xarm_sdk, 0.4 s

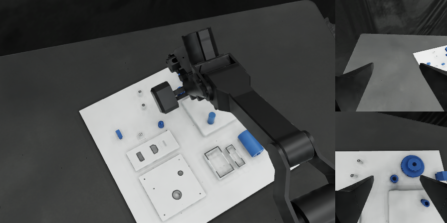R 548 -171 63, 55 14 -82, 25 -97 1, 86. L 354 252 291, 78 -1 -63, -1 -100 0, 86. Camera 156 -34 759, 43 -11 -90, -26 -97 -1
right.set_servo_cartesian([548.2, -171.4, 62.9, 179.5, -34.6, 15.0])
right.set_gripper_position(850)
left.set_servo_cartesian([353.9, 252.0, 291.3, 179.6, -50.9, 0.0])
left.set_gripper_position(847)

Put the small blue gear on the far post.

right.set_servo_cartesian([552.6, -169.0, 55.3, 179.8, -34.9, 15.1])
right.set_gripper_position(841)
left.set_servo_cartesian([353.9, 251.9, 291.3, 179.5, -50.9, 0.0])
left.set_gripper_position(850)
